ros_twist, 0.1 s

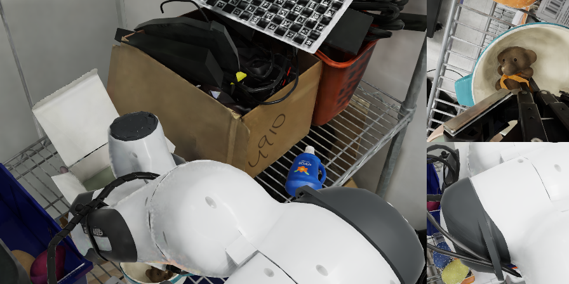R 674 -74 42, -4 -2 -100, 90 43 -4, 5. Camera 169 237 1030, 49 -43 -76, -66 -76 0

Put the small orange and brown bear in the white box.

twist: {linear: {x: 0.000, y: 0.000, z: 0.000}, angular: {x: 0.00, y: 0.00, z: 0.00}}
gripper: {position: 0.000}
